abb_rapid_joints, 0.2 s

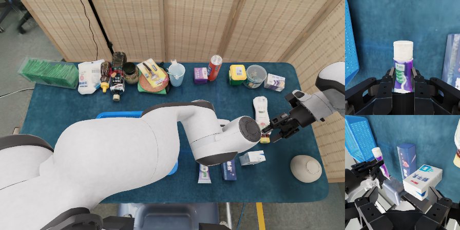R joints -47 32 22 -103 14 86 -80, 444 -376 158, -44 67 -60, -9 -70 -71, 85. L joints -10 28 -39 -119 30 128 -118, 369 -143 89, -3 18 -98, 7 -98 -19, 25. Camera 226 -19 850, 38 2 -93, 6 -100 0
T_ROB_R: MoveAbsJ [-47.2,32.2,21.8,-102.6,14.4,86.3,-80.2], vmax, fine, tool0;
T_ROB_R: g_MoveTo 84.9;
T_ROB_L: MoveAbsJ [-10.4,28.1,-39.1,-119.3,29.5,128.1,-118.1], vmax, fine, tool0;
T_ROB_L: g_MoveTo 24.5;

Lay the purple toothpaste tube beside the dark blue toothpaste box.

T_ROB_R: MoveAbsJ [-50.7,32.1,22.6,-103.2,20.3,85.8,-84.5], vmax, fine, tool0;
T_ROB_R: g_MoveTo 85.0;
T_ROB_L: MoveAbsJ [-15.3,34.1,-35.5,-114.5,34.0,128.2,-121.6], vmax, fine, tool0;
T_ROB_L: g_MoveTo 14.3;
